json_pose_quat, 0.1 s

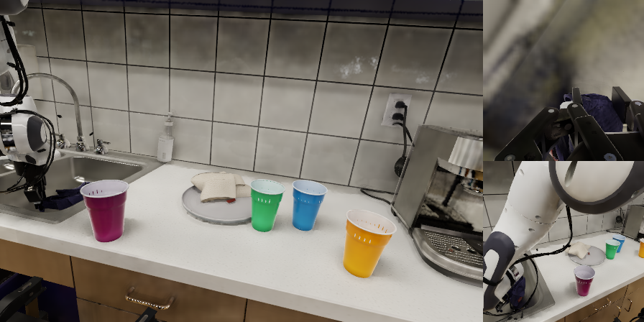R 544 475 67, 15 11 -98, 76 63 18, 36. Camera -15 -265 476, 94 16 -29, 20 -98 9
{"arm": {"position": [0.544, 0.475, 0.067], "rotation": [0.044, 0.423, 0.901, 0.080], "gripper": 0.036}}

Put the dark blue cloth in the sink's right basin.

{"arm": {"position": [0.549, 0.480, 0.053], "rotation": [0.052, 0.423, 0.900, 0.092], "gripper": 0.000}}
